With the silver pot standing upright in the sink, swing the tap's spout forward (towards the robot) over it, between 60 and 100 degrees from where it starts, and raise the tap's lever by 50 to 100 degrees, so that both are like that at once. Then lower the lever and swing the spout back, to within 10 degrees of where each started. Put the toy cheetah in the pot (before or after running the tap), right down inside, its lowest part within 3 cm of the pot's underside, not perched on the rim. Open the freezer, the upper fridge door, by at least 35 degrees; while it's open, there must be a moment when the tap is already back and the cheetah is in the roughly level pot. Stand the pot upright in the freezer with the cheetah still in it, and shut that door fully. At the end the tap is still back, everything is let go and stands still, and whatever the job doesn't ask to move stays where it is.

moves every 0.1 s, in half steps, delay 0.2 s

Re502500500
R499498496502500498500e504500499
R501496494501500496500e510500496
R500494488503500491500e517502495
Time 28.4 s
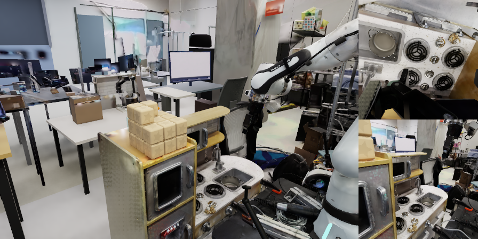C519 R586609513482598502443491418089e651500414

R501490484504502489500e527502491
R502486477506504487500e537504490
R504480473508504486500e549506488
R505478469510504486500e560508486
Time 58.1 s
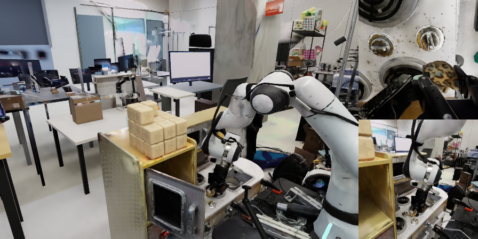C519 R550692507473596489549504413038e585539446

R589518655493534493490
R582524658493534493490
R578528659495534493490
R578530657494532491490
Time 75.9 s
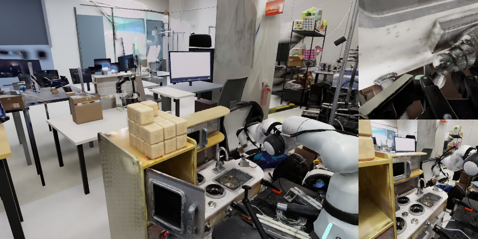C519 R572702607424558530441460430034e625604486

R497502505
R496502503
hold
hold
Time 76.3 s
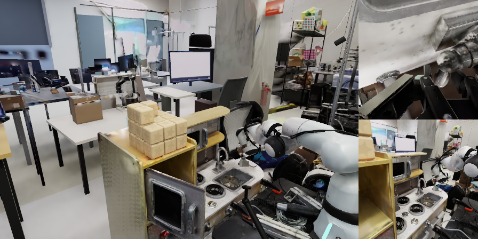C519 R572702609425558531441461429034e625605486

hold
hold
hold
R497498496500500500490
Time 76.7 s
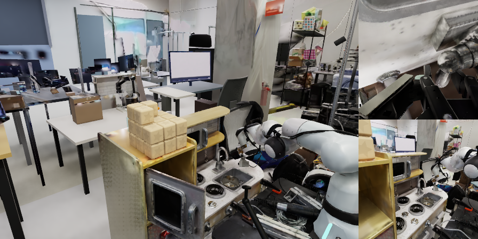C519 R571702609425558532441461429034e625606486

R497498496500500500490
R497498494500498500493
R501500496
R504500497500500500476
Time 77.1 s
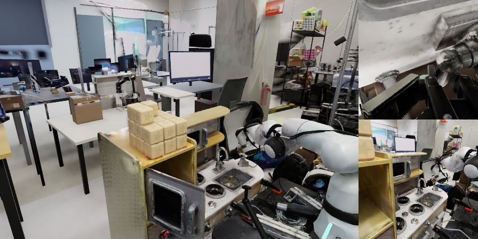C519 R571702609425558532441461429024e625606486

R504500497500500500476
R504500497500500500479
R504500497500500500479
R504500497500500500479
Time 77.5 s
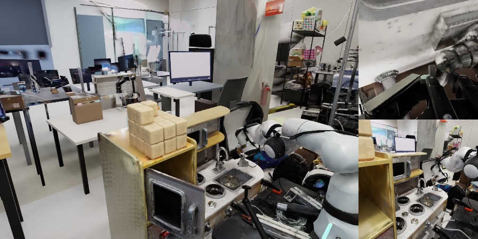C519 R571702609425558532441461429021e625606486

R504500497
R504500497
R504500497
R504500497
R507490495511492502490
R511480492523486504490
R514472487534482506490
R517464483540478509490
R523460478542476511490
R528458475542476511490
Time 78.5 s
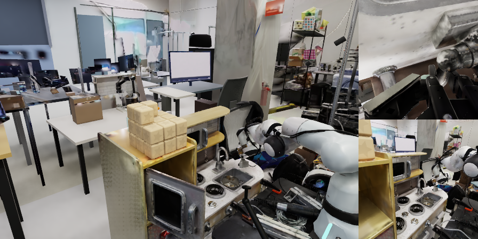C519 R571700609422553534445469423021e625603486

R529462471540478511490
R531466470536482510490
R531472470532484509490
R531476470530486507490
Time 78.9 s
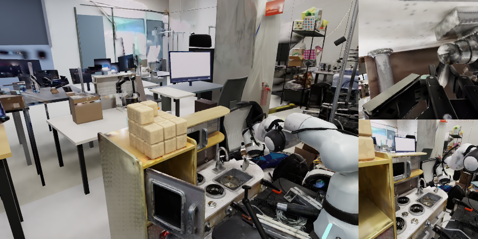C519 R573697607417542536453483413021e627599488

R531480470528486507490
R531482470528488507490
R528486473523490506490
R525488478517492503490
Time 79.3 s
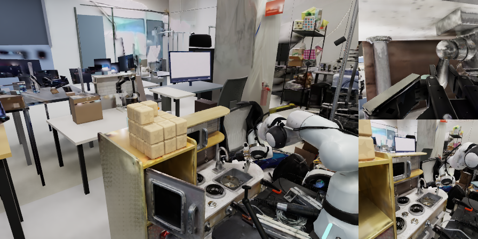C519 R575695605414535537458493409021e629597489

R521490480511494502490
R517492483506496501490
R517492483506496501490
R517492483504496501490e519474507
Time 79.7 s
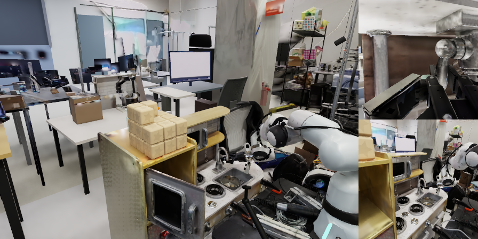C519 R576694604413532537460497409021e630596489

R516492485
R514492485
R512494488
R509494490
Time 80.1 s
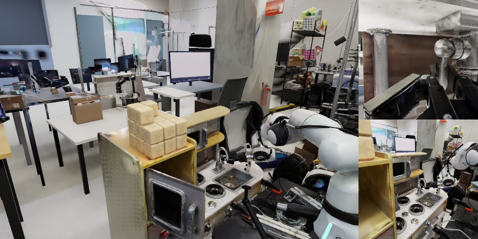C519 R577694603412530538460499408021e631595490

R509494492
R507494493
R507494493
R505496495
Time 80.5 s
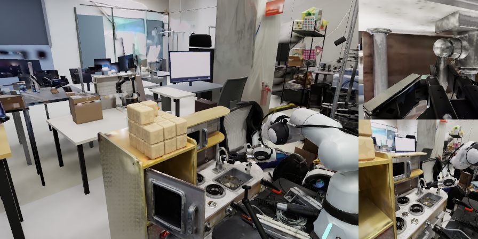C519 R577694603412531537461499408021e632594490

R503496495
R502496498
R502496498
R500496500
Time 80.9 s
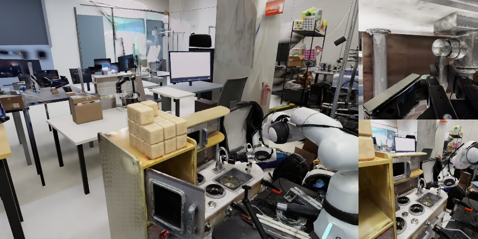C519 R578694602412531537461499408021e632593490

R500496500
R500496500
R500496500
R500496500
R498496500
R498496502
R498496502
R498496502500500502514
R500496502500500502511
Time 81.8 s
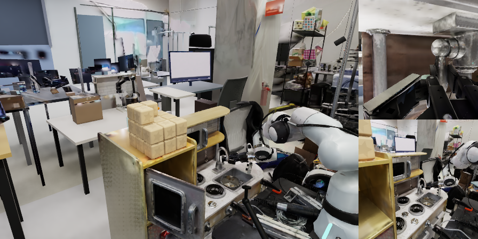C519 R578694602412531536461499408021e632593490

R500496502500500502511
hold
R510498496
R520496486
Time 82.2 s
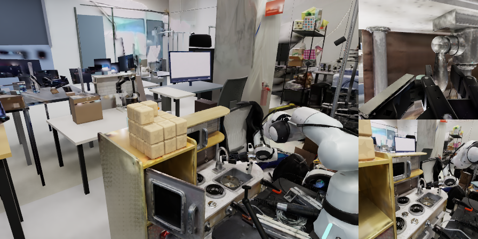C519 R579692602412530536461498408032e633592490

R525498480498502488500
R528502475496502478500
R520504474493502473500
R512508478493504469500
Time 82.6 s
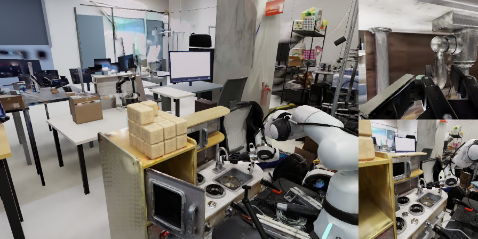C519 R582692600412531536461497408032e633588491

R503510481495504470500
R500512486496502474500
R500512490497502482500
R503512495500502486500
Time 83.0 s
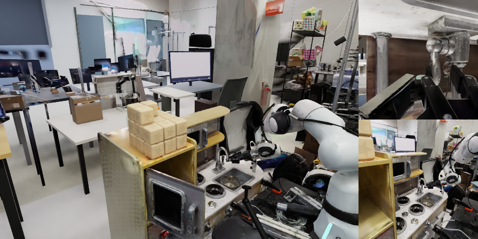C519 R583692597416541536460498408032e631581491

R508514501500502490468
R509512505500502490468
R507512505500502490472
R501508506501502492482
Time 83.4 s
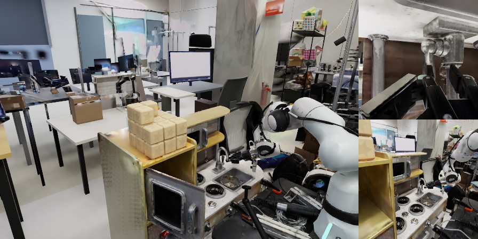C519 R584692596417544535460498408018e629578490

R488502512501502492492
R477496520499500492500
R471492529497502492500
R470488536495502493500
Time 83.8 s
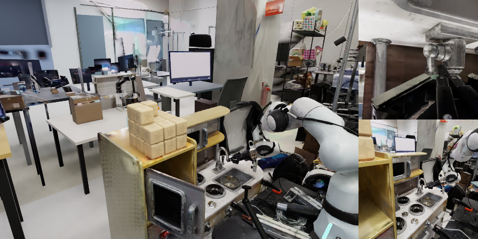C519 R584693597419547536460501408000e628578490

R468492538492502491500
R468496540492500489500
R469504542492500487500
R468512540492502487500
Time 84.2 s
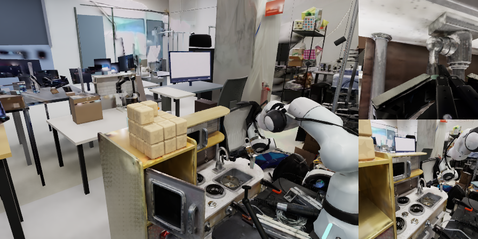C519 R579690600422553535460502408000e624578489

R475520533492502491500
R476528528492502491500
R482532525493500493500
R482532525493500493500
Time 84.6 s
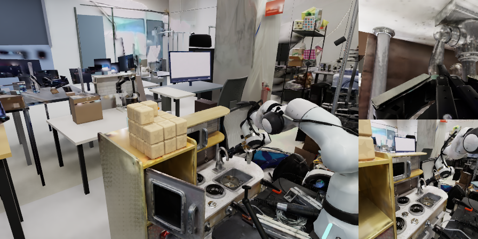C519 R575689604426559534460502408000e621580488

R486528523495502495500
R483528521495502497500
R483530519495502497500
R483530519495500495500
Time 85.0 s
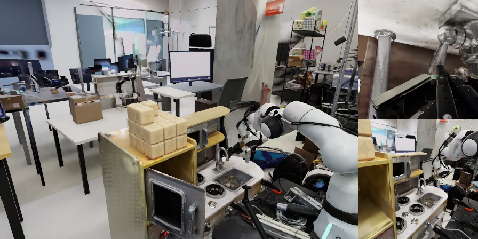C519 R574691606428562532460502408000e620583488

R485530517495500495500
R486526515
R488524510
R491520508
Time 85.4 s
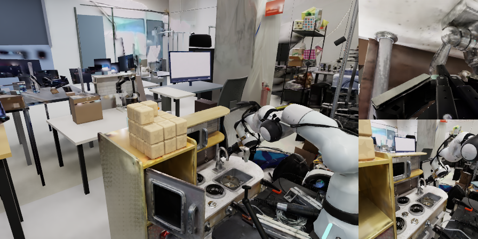C519 R573692607430565532460502408000e619587488

R493520507
R493518505
R493518505
R491514506
